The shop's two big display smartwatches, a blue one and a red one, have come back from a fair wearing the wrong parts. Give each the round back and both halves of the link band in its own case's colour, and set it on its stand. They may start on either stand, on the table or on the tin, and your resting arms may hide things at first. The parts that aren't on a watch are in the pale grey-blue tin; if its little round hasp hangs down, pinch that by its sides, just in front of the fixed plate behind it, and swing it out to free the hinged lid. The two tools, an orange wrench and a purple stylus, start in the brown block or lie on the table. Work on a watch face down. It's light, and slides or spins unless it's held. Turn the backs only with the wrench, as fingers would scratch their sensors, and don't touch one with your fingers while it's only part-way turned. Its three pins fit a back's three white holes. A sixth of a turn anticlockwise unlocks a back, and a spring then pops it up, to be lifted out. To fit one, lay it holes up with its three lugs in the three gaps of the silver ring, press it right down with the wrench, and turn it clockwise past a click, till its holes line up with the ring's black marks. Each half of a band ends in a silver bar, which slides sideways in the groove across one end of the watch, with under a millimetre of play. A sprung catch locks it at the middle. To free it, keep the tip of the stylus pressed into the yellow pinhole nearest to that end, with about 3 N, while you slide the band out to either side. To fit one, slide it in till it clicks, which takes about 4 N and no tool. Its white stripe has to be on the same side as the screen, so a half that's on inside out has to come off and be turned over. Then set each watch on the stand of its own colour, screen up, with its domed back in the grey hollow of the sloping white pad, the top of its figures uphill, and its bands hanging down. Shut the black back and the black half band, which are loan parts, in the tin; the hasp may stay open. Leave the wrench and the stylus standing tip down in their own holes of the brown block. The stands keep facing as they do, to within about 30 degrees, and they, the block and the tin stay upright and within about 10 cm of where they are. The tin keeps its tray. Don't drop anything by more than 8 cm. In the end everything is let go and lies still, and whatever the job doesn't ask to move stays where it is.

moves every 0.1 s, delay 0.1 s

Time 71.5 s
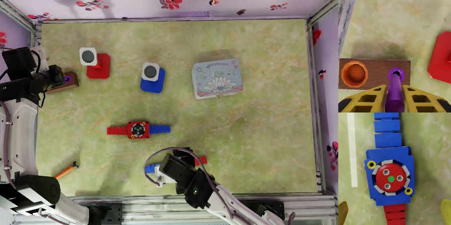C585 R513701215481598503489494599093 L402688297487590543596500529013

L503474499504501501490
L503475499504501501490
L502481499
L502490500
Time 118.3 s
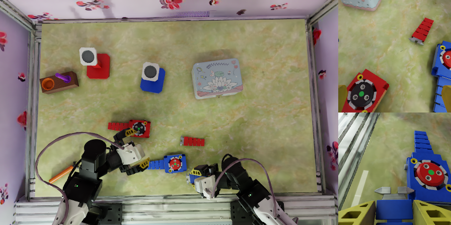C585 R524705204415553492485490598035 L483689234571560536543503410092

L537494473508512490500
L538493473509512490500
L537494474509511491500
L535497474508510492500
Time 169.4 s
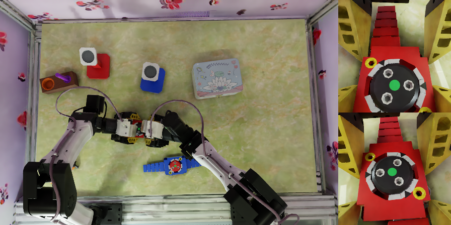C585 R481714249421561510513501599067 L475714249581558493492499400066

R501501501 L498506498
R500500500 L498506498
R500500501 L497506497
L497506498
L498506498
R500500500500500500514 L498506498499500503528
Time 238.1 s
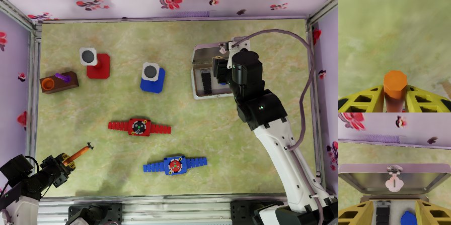C585 R547665307491566574599499513040 L411707219513594533441481579018

L501482498509499507490
L502492497505500503490
L503501497
L503503497
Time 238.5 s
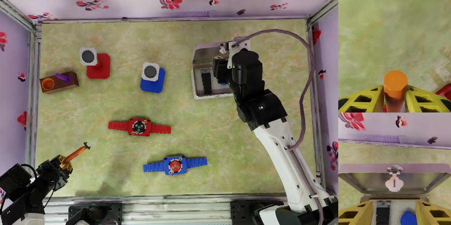C585 R547665307491566574599499513040 L410701220505591542443468576017

L502502497
L501502498
L501501498
hold
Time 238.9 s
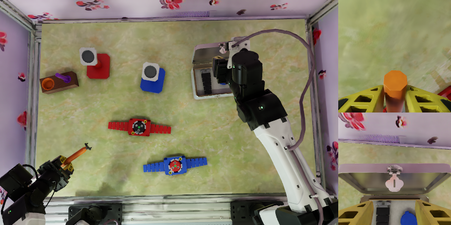C585 R547665307491566574599499513040 L411702219506591541443469576017

hold
hold
hold
hold
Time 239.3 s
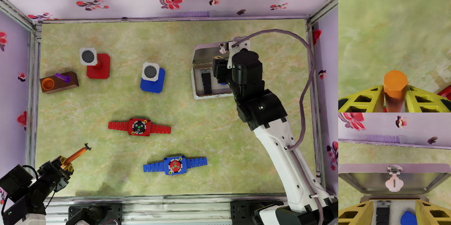C585 R547665307491566574599499513040 L411701219505591542443468576017

hold
R507514496496505502511 L496496507501504505490
R513527492492510503511 L492493514503508509490
R517533490490513503505 L489491518504511512490
R518538489488516504500 L486487523505513516490
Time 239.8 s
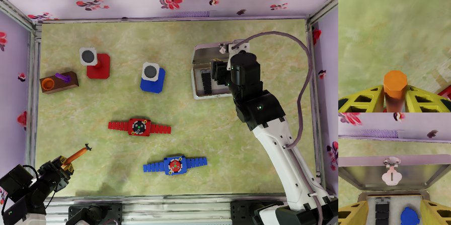C585 R548669305493569572600501509050 L411701219505591541446468577017

R520541487487518505500 L483483529507514520490
R518534488488516504500 L483482529508512519490
R520536487487517504500 L480478532509513520490
R521538487486518504500 L478476534510513522490
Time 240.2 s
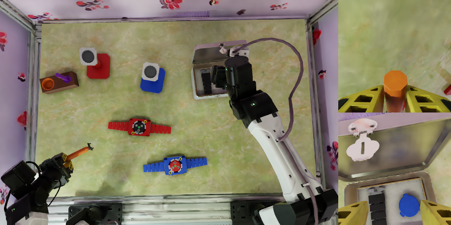C585 R551681302500577564600504496050 L411701222500591543460461583017

R519531488488516503500 L480477532510512520490
R515533491488513501500 L480476535511513521490
R511532494488510500500 L479474536511514523490
R509521497491507500500 L479471540512517526490
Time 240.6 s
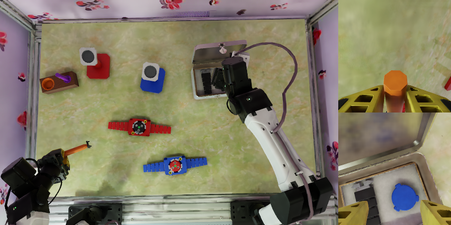C585 R554691300505583555598505483050 L408698226494588547476453585017

R507507500495505500500 L478469543513518527490
R507493502499504500500 L477467544514518528490
R506486504501503501500 L477466544514518528490
R506488503501503500500 L478464545515518529490
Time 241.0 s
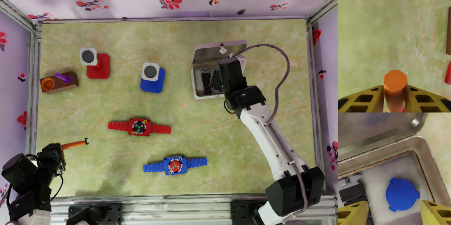C585 R555698299507587549598503480050 L405695233487583553500446584017

R507490502 L479463545515518529490
R507490502 L479462546516518529490
R506491502 L480462546516518529490
R504494500 L479461545516518529490
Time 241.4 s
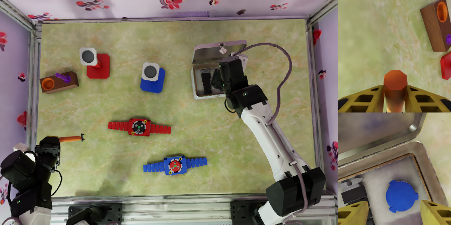C585 R555696300508587549598504478050 L402692240481576562526443578017

R502497499 L479460544516518529490
R500498499 L480459544516518529490
R499498500 L481459544517519529490
R499497501 L483457545517520529490
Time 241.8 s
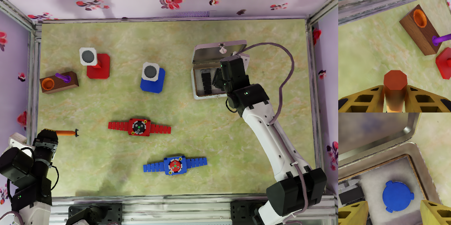C585 R556696300509587549597503477050 L398689247477568569550447569017

R499498501 L484455545518521529490
R499498501 L485454545518521528490
R499498501 L486452545519521528490
R499498501 L486451545520522529490
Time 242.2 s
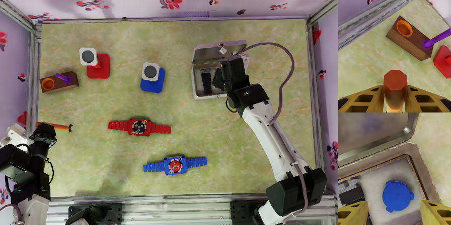C585 R556696300509587549597503477050 L395686253478560577571456555017

R499498501 L487451544520522529490
R499498501 L488451543520522529490
R499498501 L489451543520522529490
R499498501 L489451542520522529490
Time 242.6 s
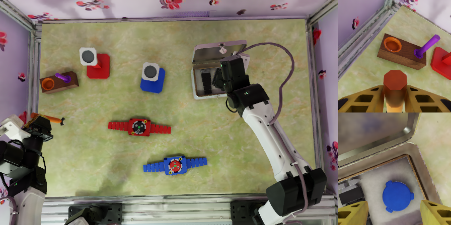C585 R556696300509587549597503477050 L392683261482551584587468538017

R499498501 L489452541520522529490
R499498501 L489455539519522529490
R499498501 L490458536519521528490
L493462529517517523490
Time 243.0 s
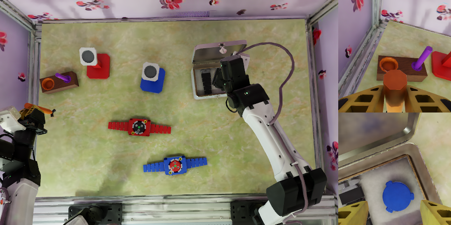C585 R556696300509587549597503477050 L389679268489541590597484519017

L495470522515513517490
L497476518513509513490
L496480517512507510490
L496482516511505509490
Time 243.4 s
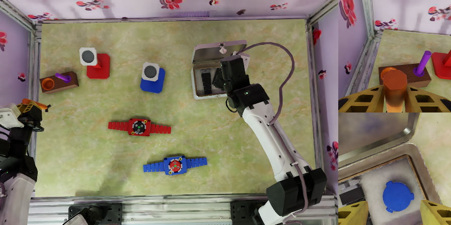C585 R556695300509587549597503477050 L388678271495536593599494508017

L495484514511504508490
L495485513511504508490
L495487512510504507490
L497487511509504506490
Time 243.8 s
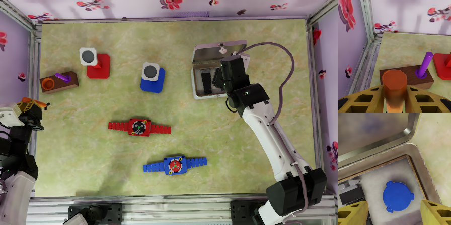C585 R556695300509587549597503477050 L387678273495534594600496507017

L498487510508503506490
L499486510508503506490
L499486509508503505490
L499486509508503505490
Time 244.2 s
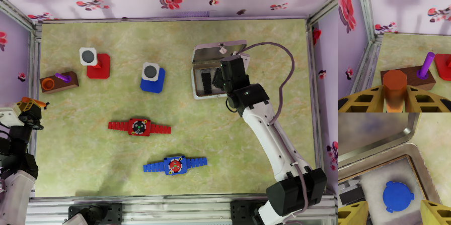C585 R556695300509587549597503477050 L386678273495533594600497506017

L499487509507503505490
L499487508507503505490
L499487507506502504490
L499487506505501504490
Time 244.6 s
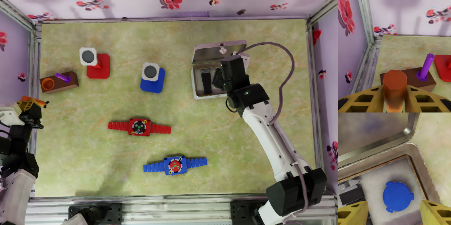C585 R556695300509587549597503477050 L387678274496531595600499504017

L499489504504501503490
L499492503503500502490
L499495503
L499497502
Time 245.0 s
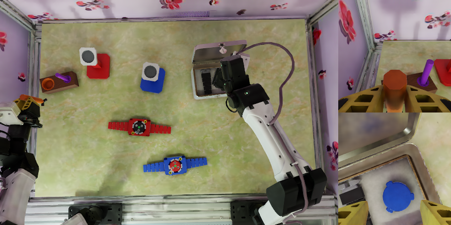C585 R556695300509587549597503477050 L386676275496527596600502503017

L499499501
hold
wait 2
L500501507
L501503515499501499490
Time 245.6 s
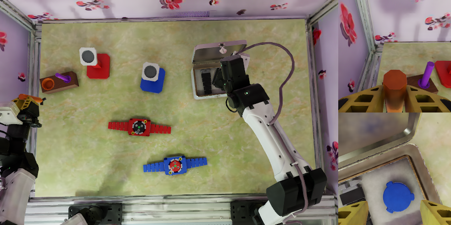C585 R556695300509587549597503477050 L386675275496526596600502503017

L500504519
L501506520
L501508518
L499508518499497499490
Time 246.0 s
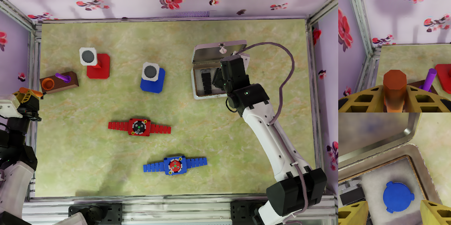C585 R556695300509587549597503477050 L386675281499526597600502500017

L498507519499497499490
L496506519499496499490
L495504520500496500490
L496505519500496500490
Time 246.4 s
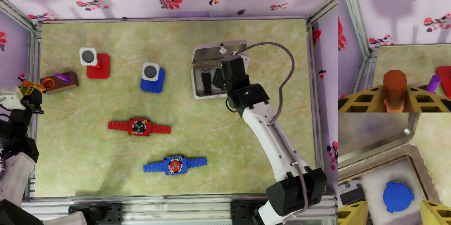C585 R556695300509587549597503477050 L387678287500527596600502499017

L497507517499497499490
L497508514499497499490
L497509510498497498490
L497511506498496498490
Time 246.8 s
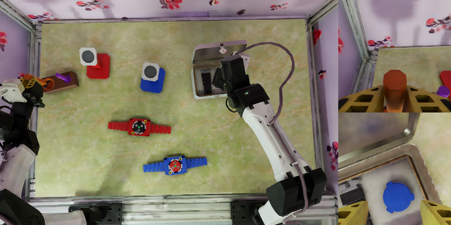C585 R556695300509587549597503477050 L386679293500527596600502499017

L497512504498496498490
L497512502497497498490
L497511502498497498490
L497509502498497499490
